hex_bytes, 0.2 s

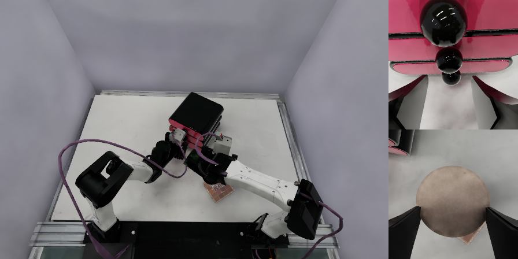R 116 785 340, 28 69 67, 94 -5 -33, 80. L -35 857 482, 50 29 82, 85 1 -53, 58. Camera 938, 2 84 55, 100 -3 0

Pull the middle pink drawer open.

80880B7FB7F27F680B8FC80B7FD82A8048047FB54D
